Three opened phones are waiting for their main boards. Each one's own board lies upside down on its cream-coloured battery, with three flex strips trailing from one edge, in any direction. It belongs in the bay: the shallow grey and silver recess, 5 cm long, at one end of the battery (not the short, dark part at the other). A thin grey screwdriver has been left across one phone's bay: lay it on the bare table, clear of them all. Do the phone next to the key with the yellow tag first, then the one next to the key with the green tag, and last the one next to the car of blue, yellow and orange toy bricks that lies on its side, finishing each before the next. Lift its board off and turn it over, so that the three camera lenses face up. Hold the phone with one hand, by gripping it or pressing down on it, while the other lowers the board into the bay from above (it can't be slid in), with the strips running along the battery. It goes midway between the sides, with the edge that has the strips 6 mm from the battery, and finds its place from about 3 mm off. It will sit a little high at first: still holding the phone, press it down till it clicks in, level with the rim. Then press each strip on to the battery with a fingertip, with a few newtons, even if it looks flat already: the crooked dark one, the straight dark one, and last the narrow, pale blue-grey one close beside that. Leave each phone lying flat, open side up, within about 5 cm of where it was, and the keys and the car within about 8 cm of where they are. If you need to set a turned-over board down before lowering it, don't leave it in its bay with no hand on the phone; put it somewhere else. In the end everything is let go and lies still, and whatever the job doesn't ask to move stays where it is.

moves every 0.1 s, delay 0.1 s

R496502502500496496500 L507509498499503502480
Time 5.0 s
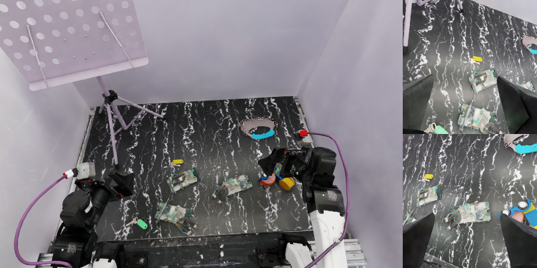C557 R555682343460544580589540523091 L427678328511527596593463500092

R491504504500491491500 L513519496497507504480
R480509510498483486500 L525534493494512507463
R470512516496476483500 L530543491492516508477
R462510523497472481500 L534550490489518511467
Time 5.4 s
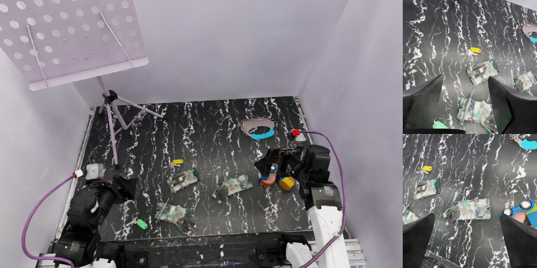C557 R551686344455550574588536530091 L433686327519533593593465493059

R458508527498470481500 L534553490487518512483
R455510527500470481500 L534553492485518515488
R453509528502469482500 L535555493482518517500
R452511529504470482500 L532554495481516520500
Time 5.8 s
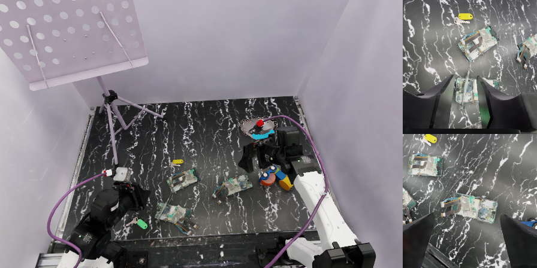C557 R536694351444564553580526554091 L445703323533550580594472478034

R452513529505470482500 L530552496481516521500
R455512527507471483500 L526547497483514520500
R459509525508472484500 L524538501486513518500
R469504520510476487500 L518525505491509513500
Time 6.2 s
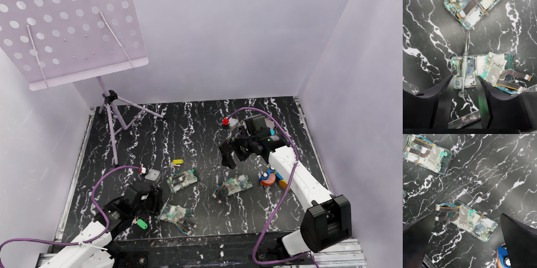C557 R519702359442574535564515576091 L453725319530579554594486468034

R476501516511478488500 L514515508495505509500
R486497510510483491500 L509505510499502505500
R491492508509487493500 L507501510500501503500
R496490506507491495500 L507495510
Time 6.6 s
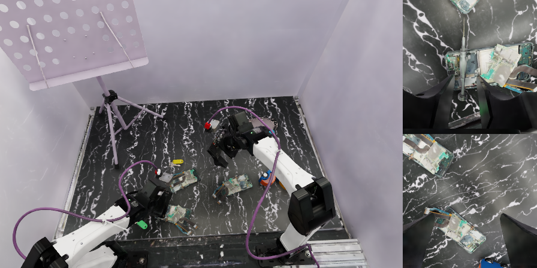C557 R511706362444578528549504587091 L455735317522589541593494464034

R497489505506494497500 L508491511504501499500
R497490504505496499500 L508488511505501498500
R497491504504497499500 L508488511505501498500
R497491503503498500500 L508488510505501498500
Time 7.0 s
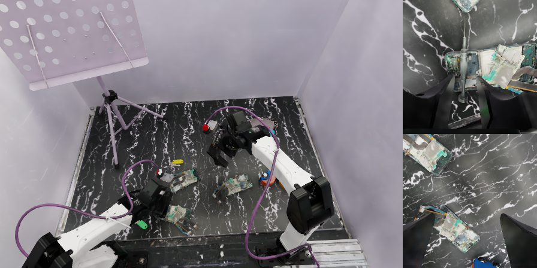C557 R511705363445579528545500589091 L455736317520590540593495464034

R496491503503498500500 L508488510505501498500
R496491503503498500500 L507489509504501498500
R497493502 L504493506503501499500
R499497501 L501497503
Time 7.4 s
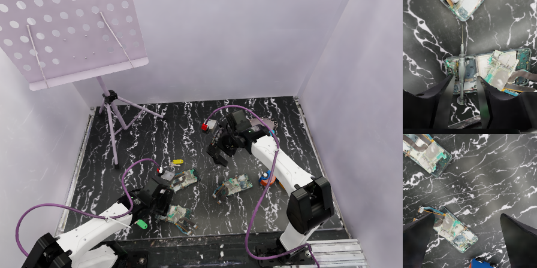C557 R510703363444578529543498590091 L456734319522588543593495464034

hold
hold
hold
hold
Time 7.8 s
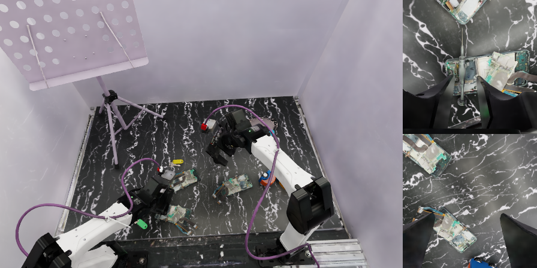C557 R510703364444578529543497590091 L456733320522587543593495463034

L498506497497500502494
L496512496495500503494
L495515495494500504495
L495513495494500504500
L496512495495500503500
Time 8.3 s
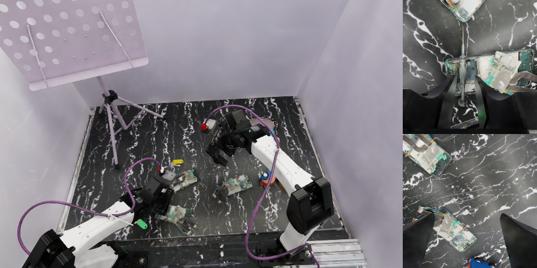C557 R510703363444578529543497590091 L456735319520589541593496463029

L497511495495500503500
L496512494495500503500
L496512494495500503500
L496511494495500503500
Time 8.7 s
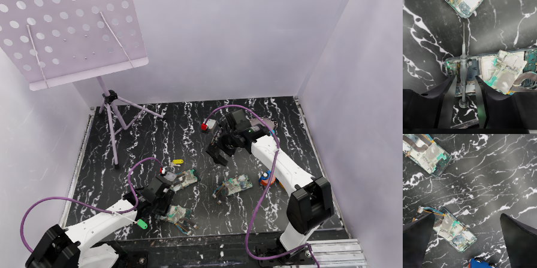C557 R510703363444578529543497590091 L455738319517591538593498463029

L496512494495500503500
L496510495495500503500
L497507496496500502500
L498504496
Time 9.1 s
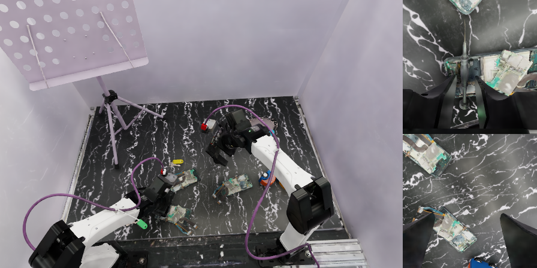C557 R510703363444578529543497590091 L455740318515592535593499463029

L498503497
L499503497
L499503497
L499502497
L499502497
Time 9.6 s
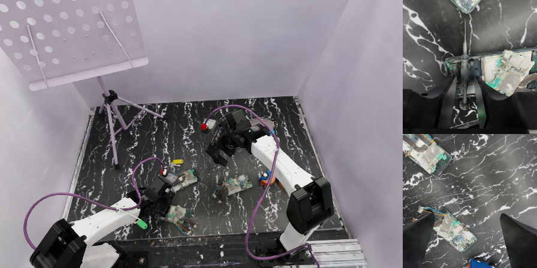C557 R510703363444578529543497590091 L454741318514593534593499463029

L499501498
L498501498
L498501498
L498501498
L499501498
L499501498
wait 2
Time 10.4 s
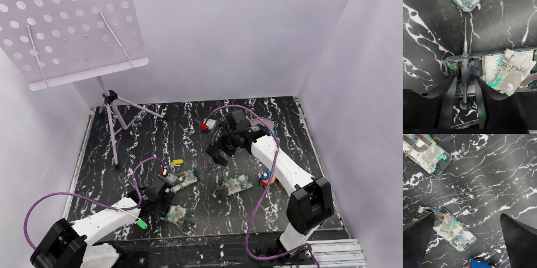C557 R510703363444578529543497590091 L454741318514593534593500463029

hold
L500500500500500499494
L500500500500500500494
L500500500500500500487
L500500500500500500487
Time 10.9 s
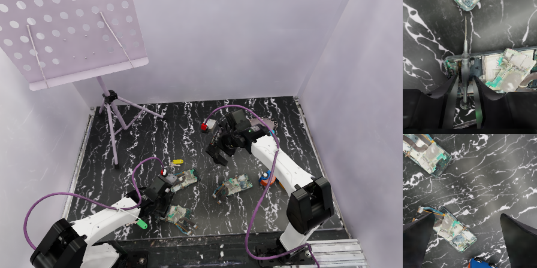C557 R510703363444578529543497590091 L454741317514593533593499463022

L500500500500500500488
L500500500501500500492
L500500500501500500493
L500500500500500500495
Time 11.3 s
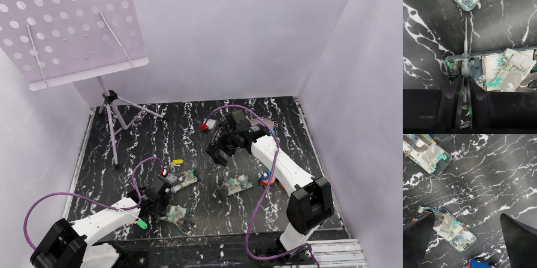C557 R510703364444578529543497590091 L454741317514593533593499463008

L500500500500500500495
L500500500500500500495
L500500500500500500504
hold
hold
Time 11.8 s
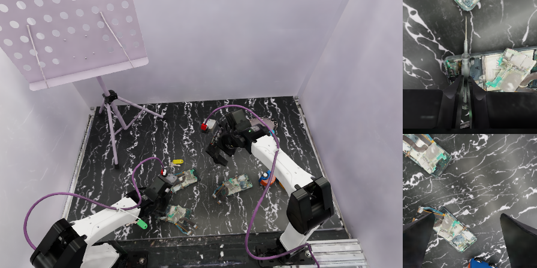C557 R510703364444578529543497590091 L454741317514593533593499463008

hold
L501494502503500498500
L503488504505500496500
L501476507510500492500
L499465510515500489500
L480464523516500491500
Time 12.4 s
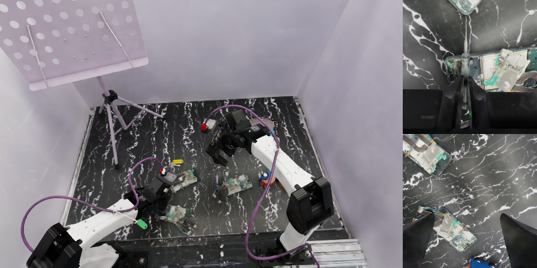C557 R510703364444578529543497590091 L455737319518590538593497463008

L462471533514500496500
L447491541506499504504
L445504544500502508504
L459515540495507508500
